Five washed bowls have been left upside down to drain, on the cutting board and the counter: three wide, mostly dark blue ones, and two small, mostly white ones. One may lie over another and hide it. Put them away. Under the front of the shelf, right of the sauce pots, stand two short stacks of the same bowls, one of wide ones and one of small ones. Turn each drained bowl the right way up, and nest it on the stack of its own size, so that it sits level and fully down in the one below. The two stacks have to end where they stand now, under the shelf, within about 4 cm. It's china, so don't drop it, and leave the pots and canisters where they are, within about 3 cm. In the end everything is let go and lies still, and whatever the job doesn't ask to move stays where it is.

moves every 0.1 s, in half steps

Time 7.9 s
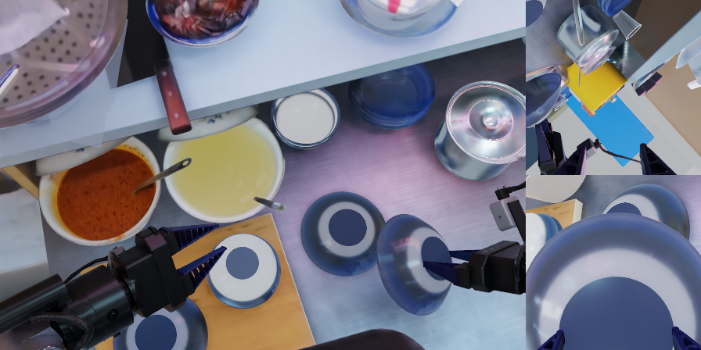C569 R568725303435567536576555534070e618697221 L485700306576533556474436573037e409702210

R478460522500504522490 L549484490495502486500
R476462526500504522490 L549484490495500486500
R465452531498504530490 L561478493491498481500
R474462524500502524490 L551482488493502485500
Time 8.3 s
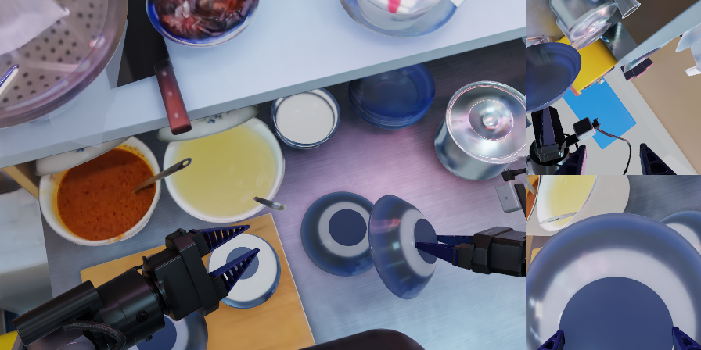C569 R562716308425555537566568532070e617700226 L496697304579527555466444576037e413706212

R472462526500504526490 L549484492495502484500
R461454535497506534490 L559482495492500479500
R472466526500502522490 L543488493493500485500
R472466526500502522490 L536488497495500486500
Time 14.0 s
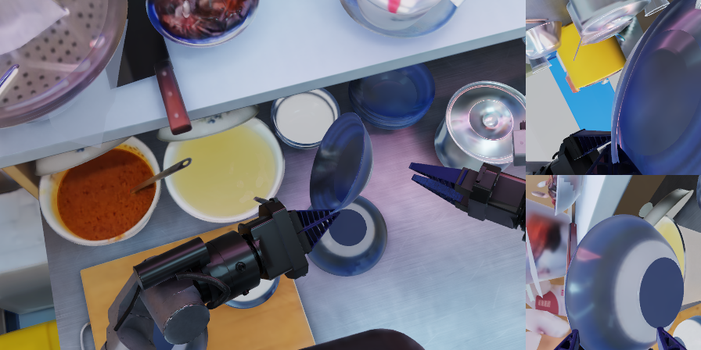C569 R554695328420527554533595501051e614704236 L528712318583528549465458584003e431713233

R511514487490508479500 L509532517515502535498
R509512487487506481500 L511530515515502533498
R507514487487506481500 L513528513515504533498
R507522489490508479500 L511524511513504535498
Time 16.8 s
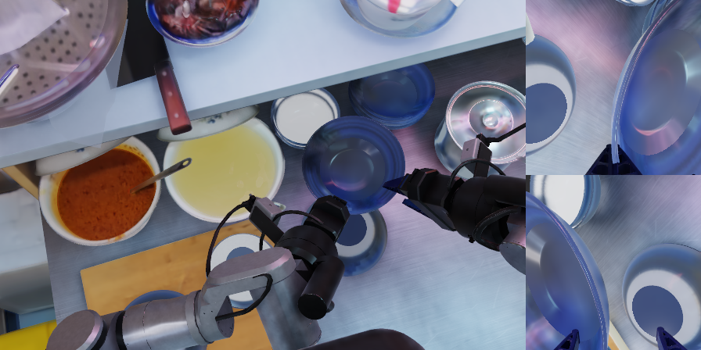C569 R554723330459577549571561465051e625687251 L530727325533568565535427559003e444695263

R504506500
R504504500
R504504500
R504504500
R502504500
hold
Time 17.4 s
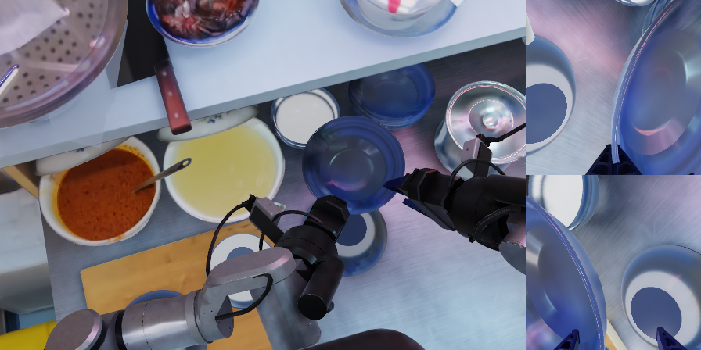C569 R554724330459577549571561464051e625687251 L530727325533568565535427559003e444695263

hold
hold
hold
R494496504494504498463
R490490505489508493463
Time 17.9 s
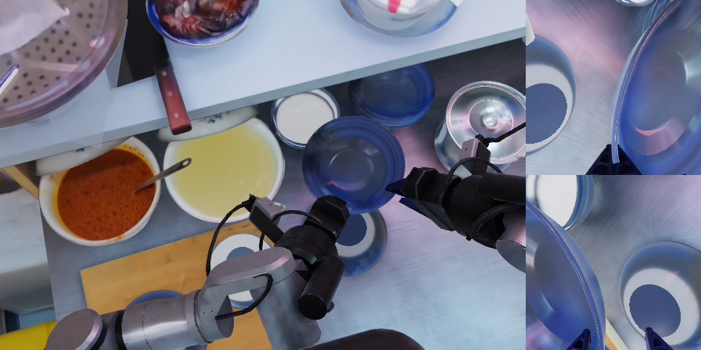C569 R554724330462579547571558460028e625687254 L530727325533568565535427559003e444695263

R491488507494502494463
R496496506500498498481
hold
Le494490506
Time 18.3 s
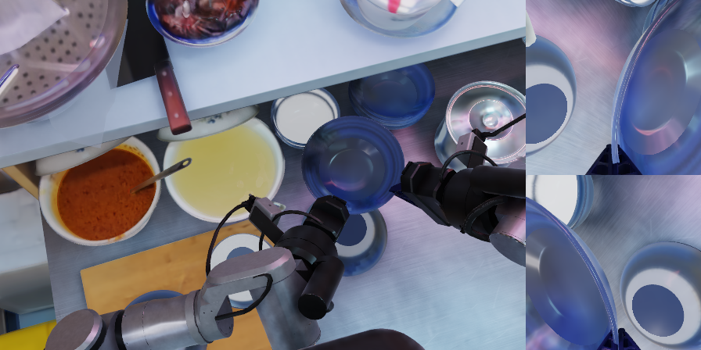C569 R553723331463580547572557459003e624685258 L530727325533568565534427559003e444695263

L500498500500502500534e494488506
L500498500500502500534
R500502500 L494496496500500500523
R500504500 L493496489498498500505
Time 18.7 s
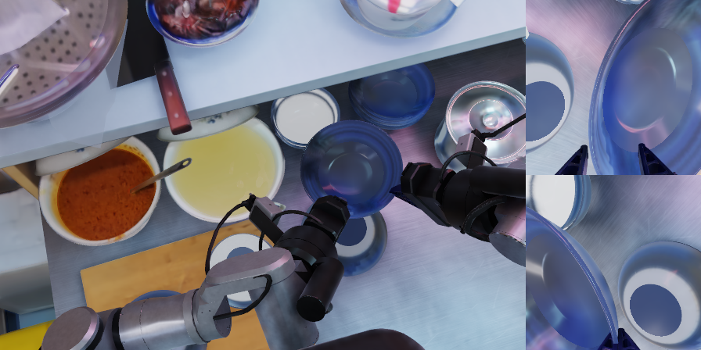C569 R553723331463581546572556459003e624685258 L530725324534568566535426558035e443694263

R500510504 L486486479498500500500
R502514506 L480476468
R505514510500504500498 L472484468499506508500
R507512513500506500498 L470498470499512514500
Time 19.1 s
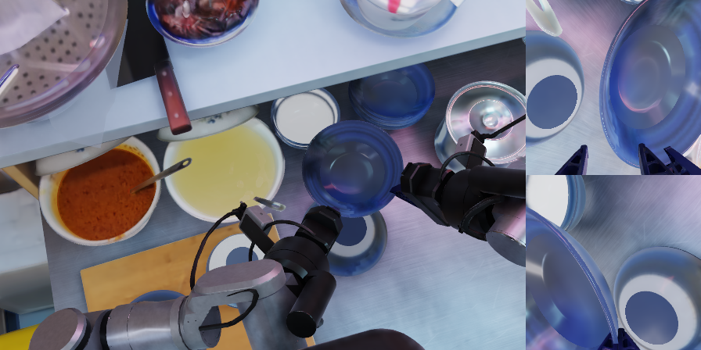C569 R554726332464581547572556458003e624687257 L526722318533569564539428557035e439692263

R507514513500518504498 L468512477499518518537
R505516514500530506498 L469522484498522520537
R501518512500532506498 L467526487498522522522
R501516514500534506498 L467528485498520522505
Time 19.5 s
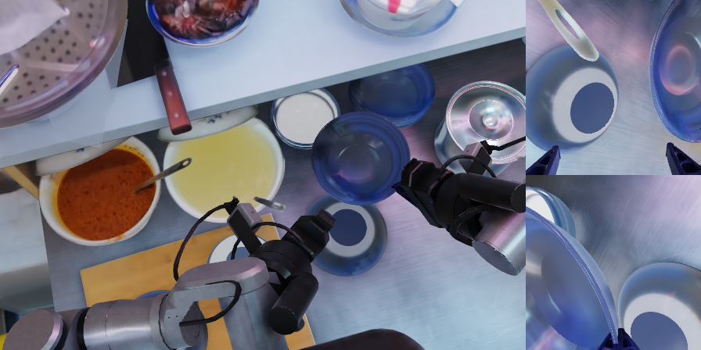C569 R556730336473580553558558443003e621691256 L519726315532574559558436550071e433688263

R497512518500536506498 L467526487498520522500
R494510522500536506498 L467528485496522524500
R492508525499534508498 L465526489498522524500
R492506527499534508498 L465526491498520522500
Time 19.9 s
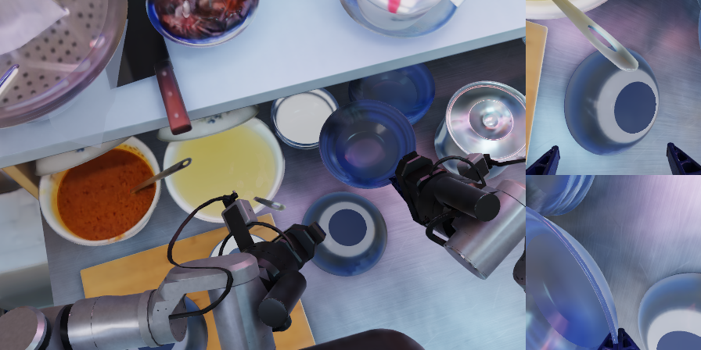C569 R556733340485580558537559428002e614698259 L513731312528580553576447539071e429684263

R500508546498536506498 L463526489496520522500
R503508562498534506498 L461524489496520522500
R507506571500532504498 L462520493498518520500
R507506571500530504498 L466520493498516520500
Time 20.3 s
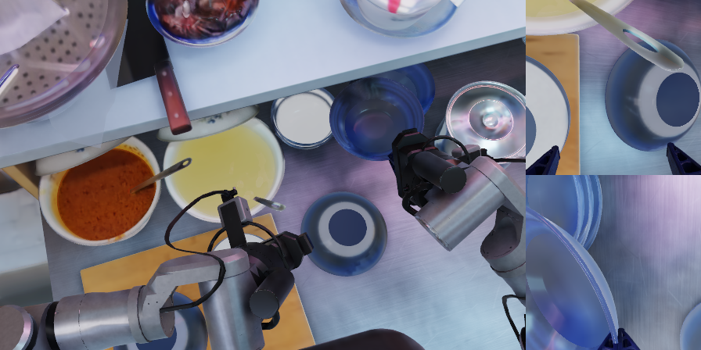C569 R558735353497580559516559421002e605701268 L506735310524584548588460527071e426680263

R506504555500522504498 L474516494499512514500
R506504555500522504498 L472514494497512516500
R505504567500528504498 L468516494496516520500
R502502550500520504498 L474512498499512514500e496496500
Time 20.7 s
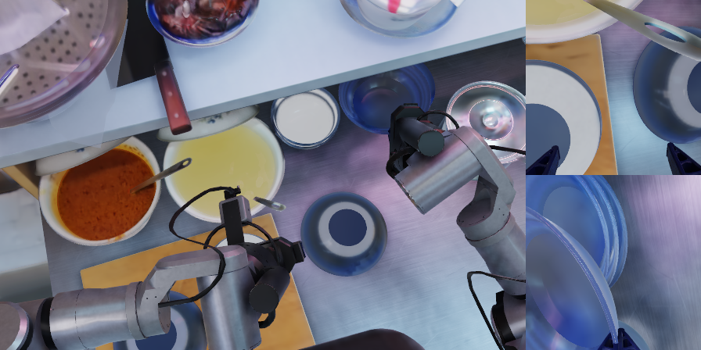C569 R559737365505581558500559419002e597702276 L501738309519587545594471517071e425677264

R499502544500520504498 L474512496499512514500e496496500
R500506552500528504498e461486539 L472514494496516520500
R500506550500522504498e467484536 L470514496496520524500
R505508542500514502498 L474510498498520522500
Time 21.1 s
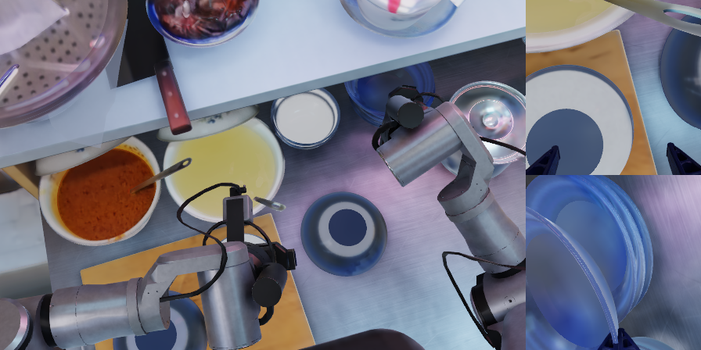C569 R560739374512582556485558420002e590700282 L497740308512590542599485503071e425675265

R503510532500512502498 L480510496498518522500
R500510528502510502498 L482510495498520522500
R498512520502510500498 L484508497499516516500
R497512516500510500498 L484508497497508512500
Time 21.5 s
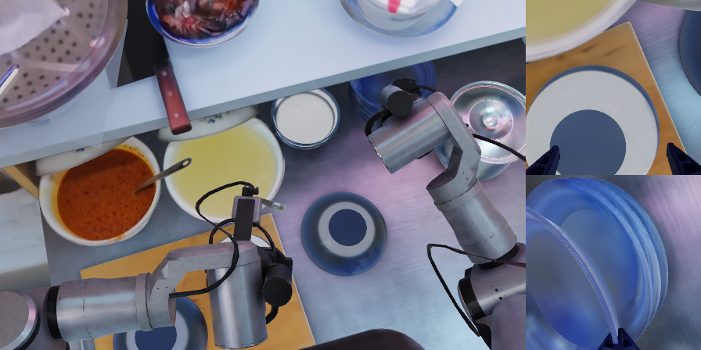C569 R560742379516582555478557421002e586699285 L494741308506591541599498490071e427672267

R493510511500508502498 L484506497497502508500
R497506512502506502498 L488506497
R499508508 L486506497
R500506506 L486506497
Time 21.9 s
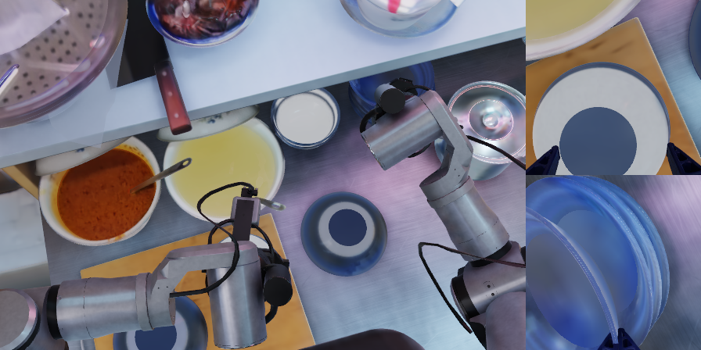C569 R560744380517582554475557422003e584699285 L492742307504591540599500489071e427672267

R500502504 L490506497
R500504502 L490506497
R500506502 L488506497
R500506502 L488506497
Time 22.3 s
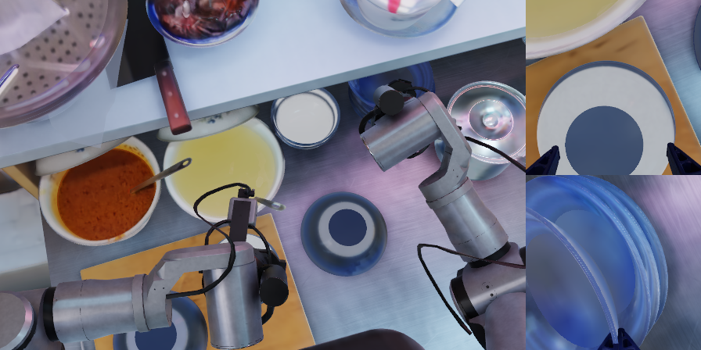C569 R560746380517582554475557422003e583699285 L491743307504591540599500489071e426672266

R500504502 L490506497
R500504502 L492506497
L492504497
L494502498
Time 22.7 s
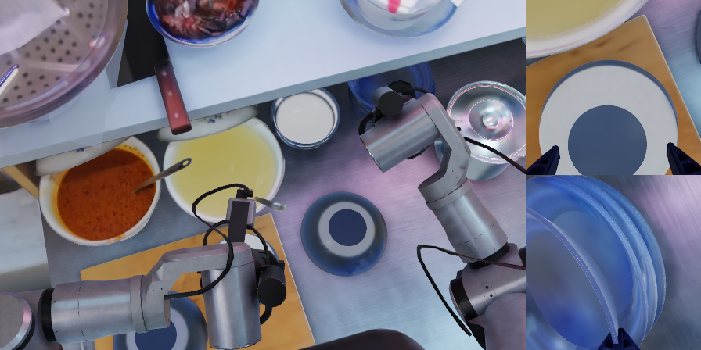C569 R560747380517582554475557422003e583700285 L491743307504591541599500489071e425672266

L494502498
L494504498
L494504498
L496502498
hold
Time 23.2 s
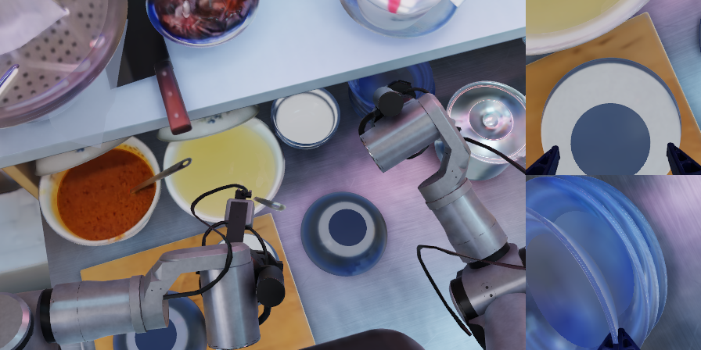C569 R560746380517582555475557422003e583700285 L490743307504592540599500490071e425672266

hold
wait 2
R506502496 L500508500
R512506495 L498516500
R517510493502500502498 L496518498
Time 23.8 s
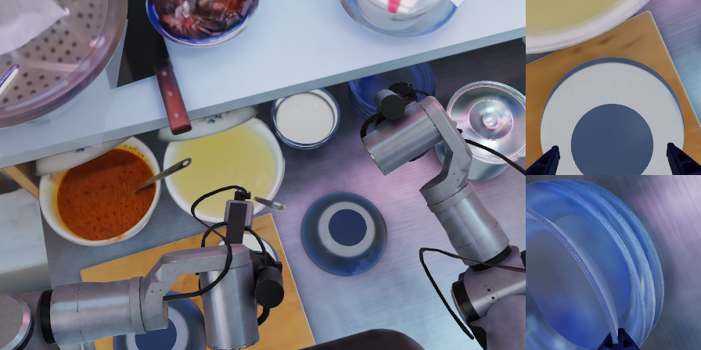C569 R561747380517582555475558422003e584700284 L490745307504591540599500490071e425673266

R514508495 L498516498
R510508497504500502498 L500514500
R506506498 L500514498
R508504499 L500508498
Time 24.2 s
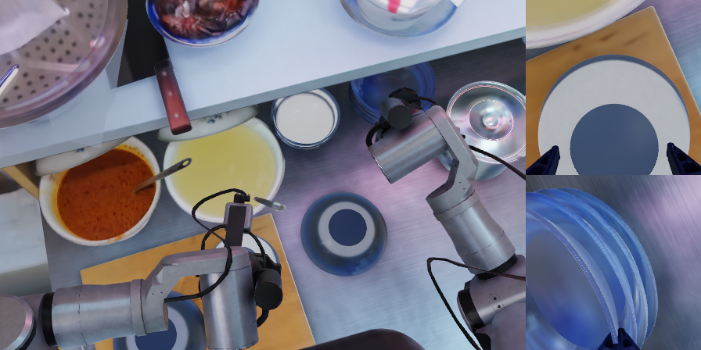C569 R562749379516581557475559423003e586702281 L489747307504592540599500490071e425674265

R506502500 L500508498
R504504502 L502510500
R504504500 L502510500
R504500500500502500514 L500506500500500500460
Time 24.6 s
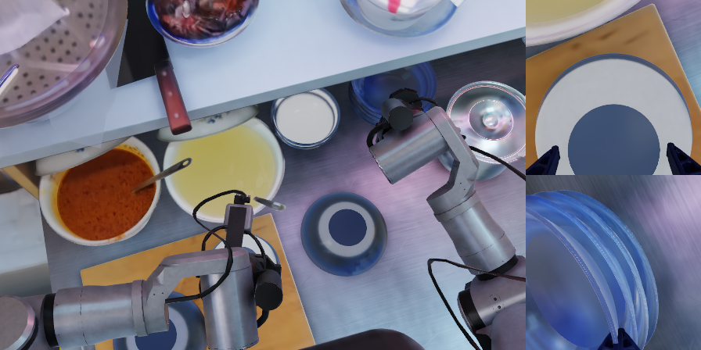C569 R563750379516581557474559424004e586702281 L489749307504592540599500490064e425675265

R502496500500500500511 L500504500500500500460
R500496500500500500507 L500504498500500500474
L500504498500500500475
L500504498498500500475
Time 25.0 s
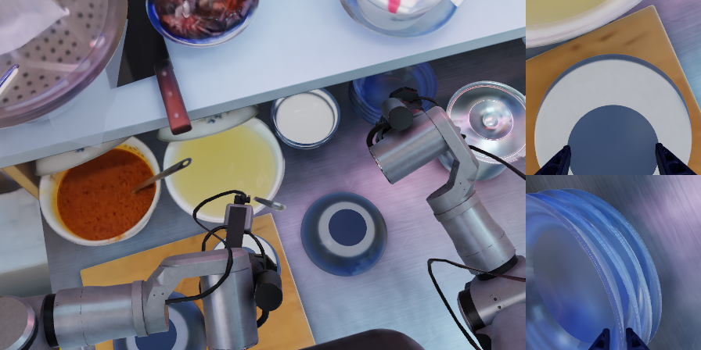C569 R562749379516580558474560424012e586702281 L489749307504591541599500490057e425675265

R502502498 L500504498498500500475
R502502498
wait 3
R500494494 L500492498
R499488490 L502482496
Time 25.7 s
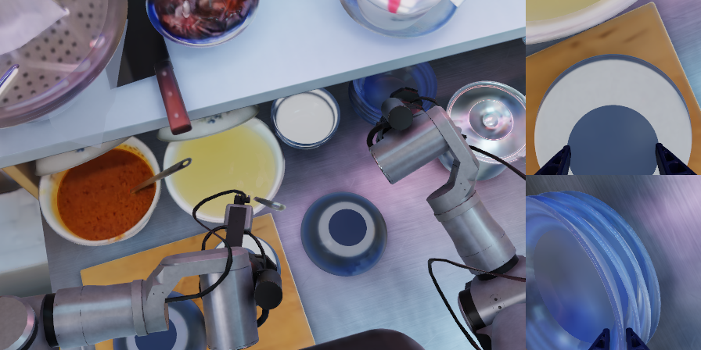C569 R563748379516580557474559424012e587702281 L489748306504592539599500490057e425674265

R496470478 L508454497500500496490
R493458463498498502500 L514428497503498492490
R494448451499494514500 L519430491501494482490
R501448442498492524500 L523442484498490470490
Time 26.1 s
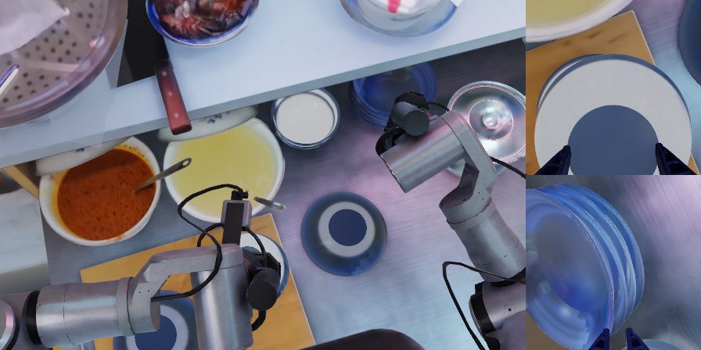C569 R561739370509582556472556422012e592703278 L492736304512592538599490493057e422670264

R511452441496490524523 L522454480497488468490
R511456443496488526523 L524460478497488468490
R509472461499494518512 L517472483498492478490e476516474
R511472461499494518500 L515472487498492478490e476518474
